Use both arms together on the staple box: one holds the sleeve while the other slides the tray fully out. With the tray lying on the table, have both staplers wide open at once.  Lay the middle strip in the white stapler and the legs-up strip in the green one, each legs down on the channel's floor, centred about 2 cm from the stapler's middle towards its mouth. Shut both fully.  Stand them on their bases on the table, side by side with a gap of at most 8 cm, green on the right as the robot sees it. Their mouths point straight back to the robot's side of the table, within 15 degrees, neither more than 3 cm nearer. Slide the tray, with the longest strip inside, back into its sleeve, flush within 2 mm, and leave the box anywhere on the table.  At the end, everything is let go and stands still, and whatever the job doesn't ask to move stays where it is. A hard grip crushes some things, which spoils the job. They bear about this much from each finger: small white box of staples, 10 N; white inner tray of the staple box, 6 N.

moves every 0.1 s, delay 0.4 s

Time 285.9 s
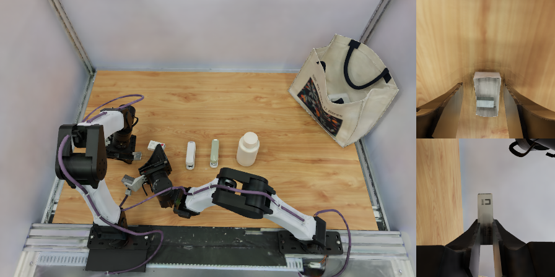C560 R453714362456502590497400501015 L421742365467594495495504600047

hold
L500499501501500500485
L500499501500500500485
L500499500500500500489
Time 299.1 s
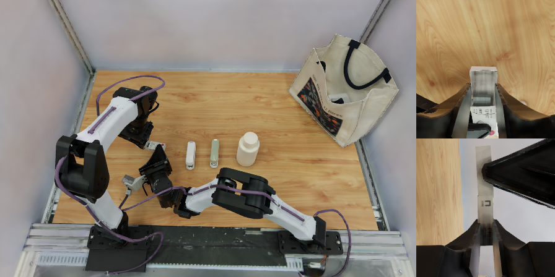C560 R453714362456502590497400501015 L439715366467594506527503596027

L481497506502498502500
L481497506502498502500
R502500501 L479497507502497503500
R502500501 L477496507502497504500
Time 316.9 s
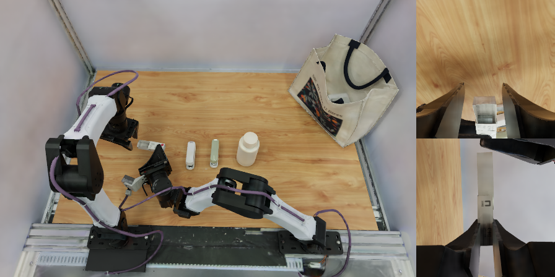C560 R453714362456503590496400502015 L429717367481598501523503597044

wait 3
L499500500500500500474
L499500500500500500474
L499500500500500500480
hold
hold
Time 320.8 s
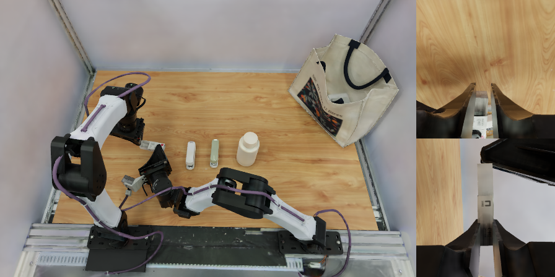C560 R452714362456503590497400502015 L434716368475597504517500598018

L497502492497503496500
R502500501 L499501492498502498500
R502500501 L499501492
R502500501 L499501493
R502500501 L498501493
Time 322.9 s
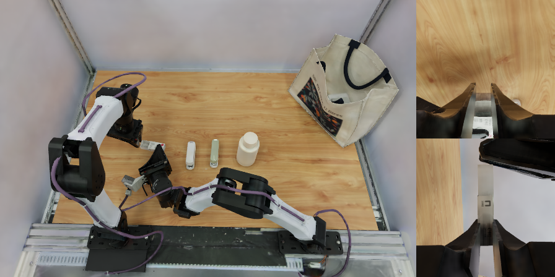C560 R453714362456503590497400502015 L434717366480598501521503598018

L511500497
L508500498
L506500498
L504500498
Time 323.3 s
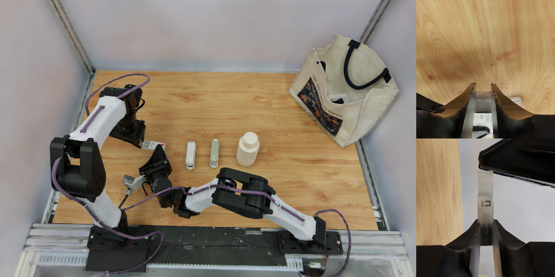C560 R453714362457503590497400501015 L437717366480598502521503598018

L504500498
L504500498
L504500498
L503500498
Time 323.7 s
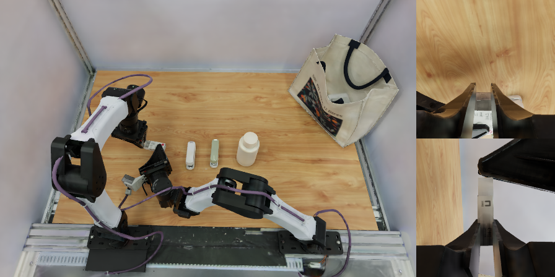C560 R453714362457503590497400501015 L438717365480598502521503598018

hold
hold
hold
hold
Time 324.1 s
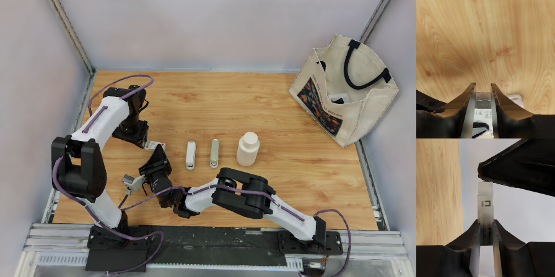C560 R453714362457503590497400501015 L438717365480598502521503598018

L502500499
L504500499
L506500499
L506500499
L506500499
L506500499
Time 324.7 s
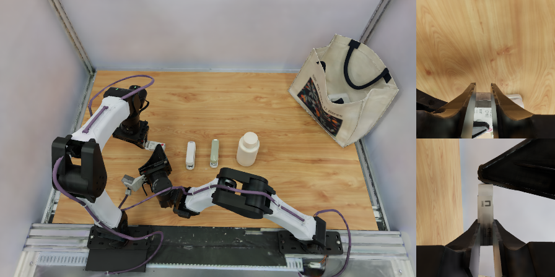C560 R453714362456503590497400501015 L439717365480598501520503598018

L507500500
L507500500
L505500500
L504500500
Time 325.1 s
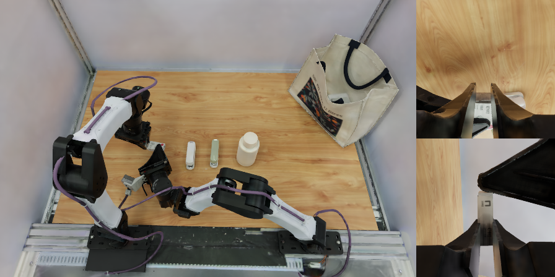C560 R452714362456503590497400501015 L441717364480598501521503598018

L504500500
L504500500
L504500500
L504500500
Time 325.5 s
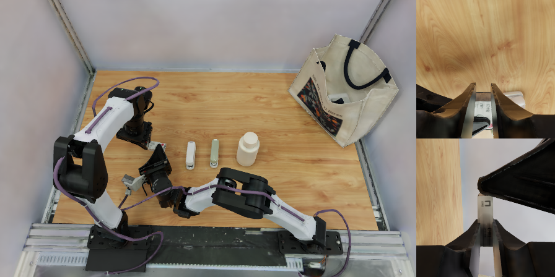C560 R453714362457503590497400501015 L442717364479598501520503598018

L503500500
L503500500
L503500500
L497500501
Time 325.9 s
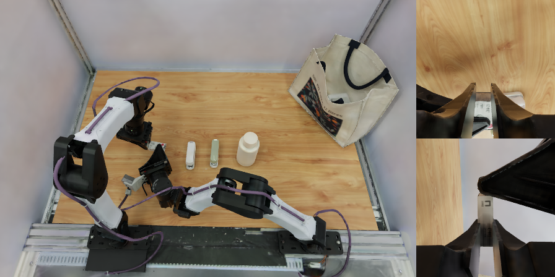C560 R453714362457503590497400501015 L442717364478598502520503598018

L492500502
L492500502499500498533
L493500502499500498533
L495500502499501499524
L492499503
R502500500 L490500504
R503500500 L491500505
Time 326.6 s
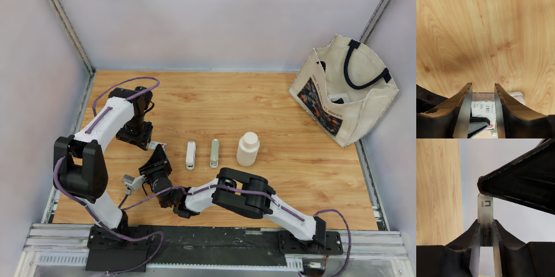C560 R452714362456503590497400501015 L443717364481598501520503598049

R503500501 L492499505
R502500501 L501500503500500497500
R502500500 L507500502500500493500
L511500501499500490500
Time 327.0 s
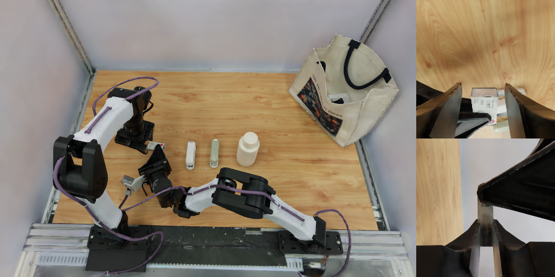C560 R452714362455503589497400501015 L442717363482598500521504598050

L512500501499500491500
L513500501499500491500
L514500501499500491500
L515501501499499490500
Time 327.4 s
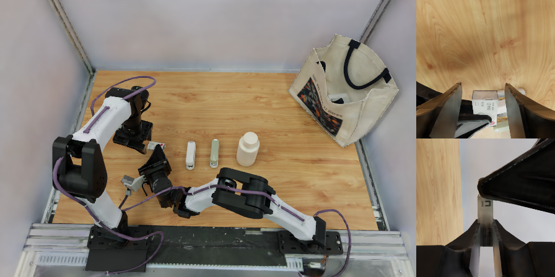C560 R452714362455503589497400501015 L442717363485599499521504598050

L515501501499499489500
L514501501499499490500
L511502501499500492500
L508502501500500494500
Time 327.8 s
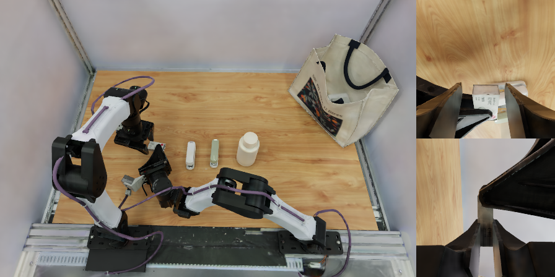C560 R452714362456503590497400501015 L444717363492600498522504598050

L506503502500500496500
L505503502500499497500
L504503502
L504503502
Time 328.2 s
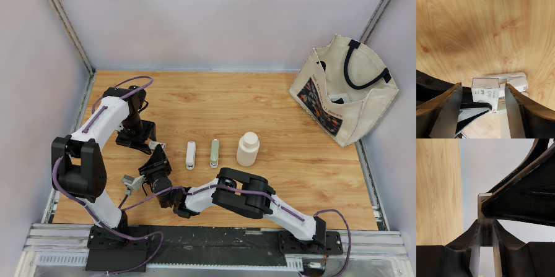C560 R452714362456503590497400501015 L447716362498600496522504598050

L504503501
L502503501
L501503500
L500503499
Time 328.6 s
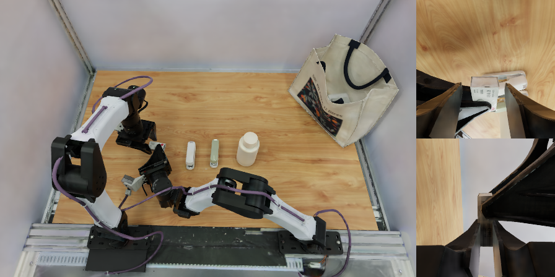C560 R452714362456503590497400501015 L447716363499600497522503598050

L500502498
L500501498
L500501498
L500501498
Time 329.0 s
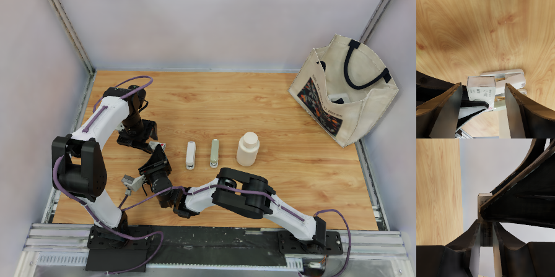C560 R452714362456503590497400501015 L448717363500600497522503598050

L499501498
L500501498
hold
hold
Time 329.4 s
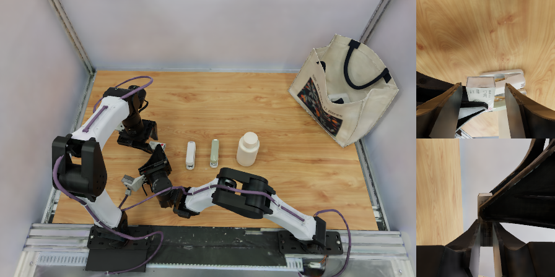C560 R452714362456503590497400501015 L448717363501600497521503598050

hold
L500499500500501500484
L500499500500501500484
L500499500500501500489
hold
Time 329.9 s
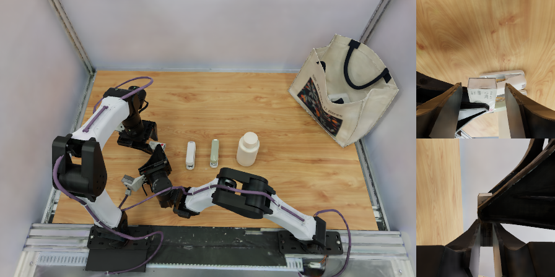C560 R452714362456503590497400501015 L448717363500600497521503598050

hold
hold
L500499500500501500494
L500499500500500500494
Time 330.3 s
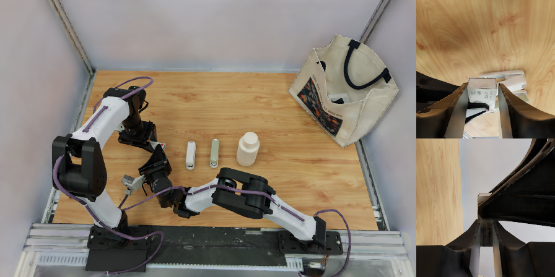C560 R452714362456503590497400501015 L448717363500600497521503598035

L500499500500500500495
hold
hold
hold
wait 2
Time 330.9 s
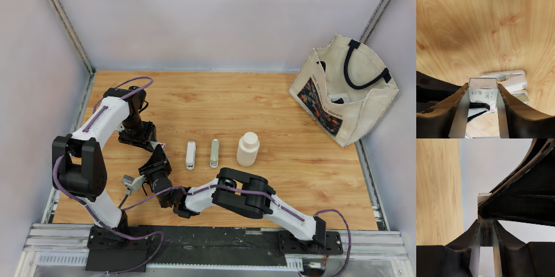C560 R452714362456503590497400501015 L448717363500600496521504598030

hold
hold
R500500500500500500540
R500500500500500500540
R500500500500500500531
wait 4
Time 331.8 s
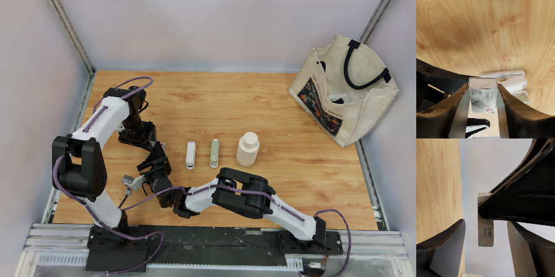C560 R452714362456503590497400501054 L448717363500600496521504598030

hold
R511500496
R521500492
R531499488
R533491487501500503500
R533475490502501506500
R534465493502501506500
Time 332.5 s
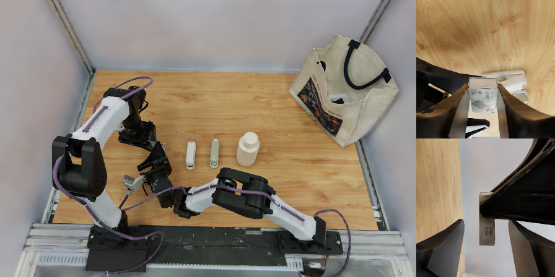C560 R454715362456504590495400502055 L448717363500600496521503598030

R529463497502502506500
R528460499501503505500 L489509502500499500500
R527461501501503504500 L477519505500497500500
R531464502500504501500 L467527507500495500500
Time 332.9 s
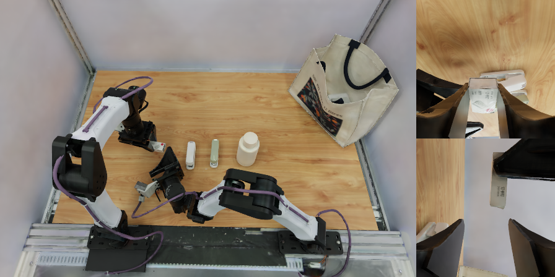C560 R464716358455506589492400502055 L448717363500600497521503598030

R524476504500504499500 L473527504499496500500
R526480504499504497500 L474530503499497500500
R529484504499504495500 L474531505500498500500
R537484505498505494500 L467535505500496500500
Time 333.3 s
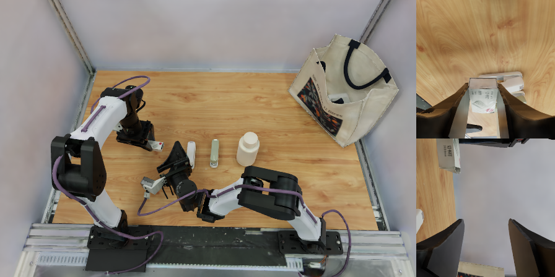C560 R472700356455501590500400501055 L443719365501600498517502599030

R529486506499505496500 L472529504500497500500
R533488507499505497500 L477528503501498500500
R538496507499505495500 L480527504501499500500
R547500506498506493500 L476531503501498500500
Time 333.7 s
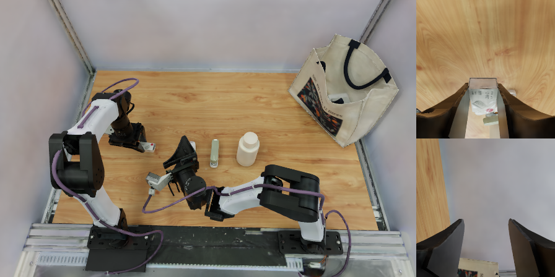C560 R479691355456500590501400500055 L434726366501600496512503599030

R536498507498505495500 L480527501
R536499506499505497500 L488523499
R538507505498505496500 L495518499
R548514505498505494500 L497518497
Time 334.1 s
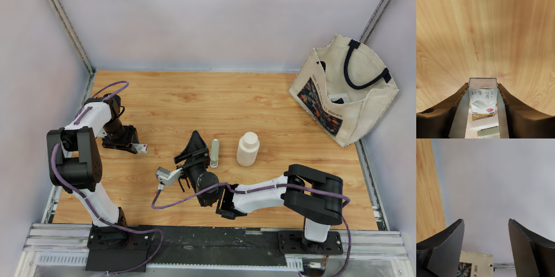C560 R489685355459500591501400500055 L427732368502600497508503600030

R537510505498504495500 L498517495
R537506505499504497500 L498518495
R537507505499504497500 L498518495
R545512505498504495500 L498520494
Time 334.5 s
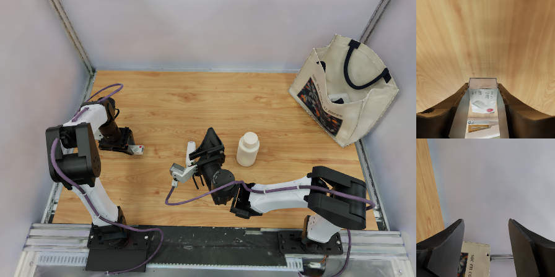C560 R501683356463500593500400500055 L424736369501600498507502600030

R534510505498503496500 L498517494
R533509504498503496500 L498514494
R533512503498502496500 L498510495
R542516503497503494500 L498509494
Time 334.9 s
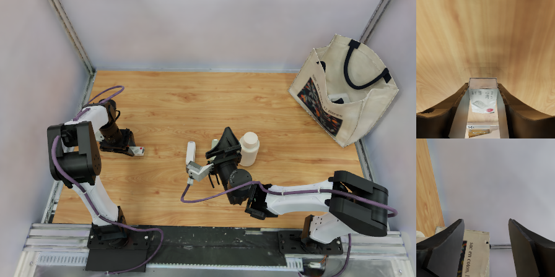C560 R513682356467500595501400500055 L424739369502600498507502600030

R532513504498502495500 L499509493
R531511503498502496500 L499509492
R531513504497501495500 L499507494
R540517503496502493500 L499504497
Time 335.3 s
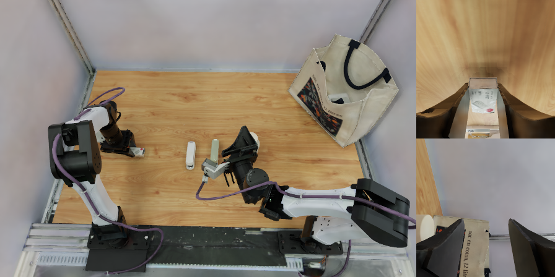C560 R525682357471499596502400500055 L424741370501600498507502600030

R531514503497501494500 L499502499
R529515503496501494500
R529519504495500493500
R535521504494501492500
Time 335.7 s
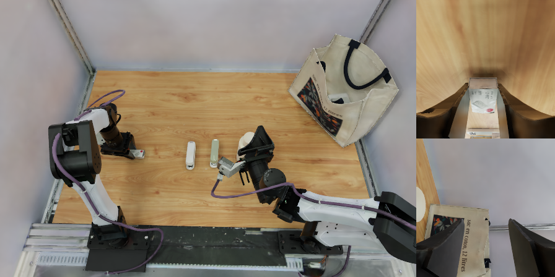C560 R535681357474498597503400499055 L424742368502600497507503600030

R528517502495500494500
R520518502494499494500
R514522503493498493500
R514526504492499492500
